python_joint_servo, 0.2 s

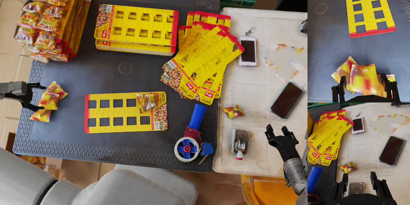R joints -6 16 23 -116 -5 58 54, 449 -286 215, 73 37 -57, 34 -93 -16, 46. L joints -5 91 70 -58 -63 -52 -57, 221 529 81, 34 -62 -71, -90 -42 -7, 71. Camera 127 7 1142, 24 11 -96, 43 -90 0
right.servo_j([-0.113, 0.277, 0.394, -2.021, -0.093, 1.004, 0.948])
right.gripper.move(0.046)
left.servo_j([-0.085, 1.581, 1.218, -1.017, -1.107, -0.906, -0.991])
left.gripper.move(0.071)

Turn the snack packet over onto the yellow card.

left.servo_j([-0.094, 1.536, 1.209, -0.986, -1.066, -0.913, -0.968])
left.gripper.move(0.072)
